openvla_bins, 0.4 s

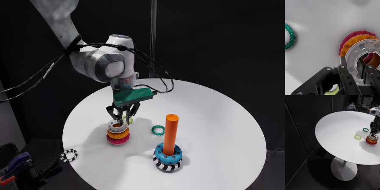R -74 114 765, 0 88 48, -91 20 -36, 24. Camera 542, 0 -87 -49

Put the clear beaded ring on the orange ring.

126 127 125 128 129 128 163
